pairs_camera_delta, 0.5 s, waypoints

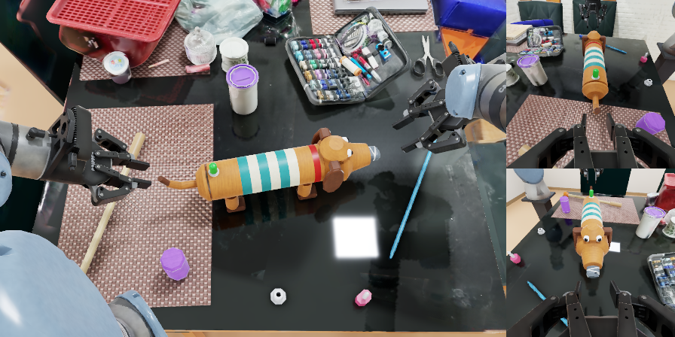R 280 -60 864, -69 45 56, -18 -86 47, 49. L -194 11 814, 75 19 64, 18 86 -47, 35. Camera 854, -2 -48 -88

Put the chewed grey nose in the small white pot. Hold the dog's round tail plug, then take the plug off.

R: position x=-41 y=+29 z=+33 rotation rx=-0.1 ry=-0.1 rz=-0.1 grip=-1 | L: position x=+60 y=+19 z=+51 rotation rx=-0.2 ry=+0.2 rz=-0.1 grip=+1
